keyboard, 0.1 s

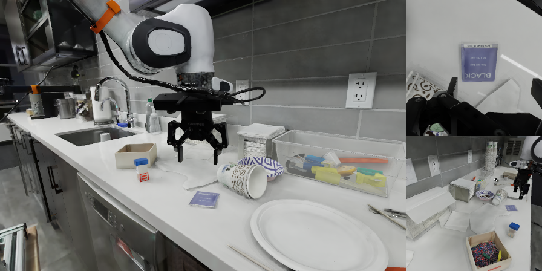R -20 187 487, -1 100 1, -96 -1 26, 88. Camera 294, -1 23 97, 100 4 0

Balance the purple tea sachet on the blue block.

> f2 x1
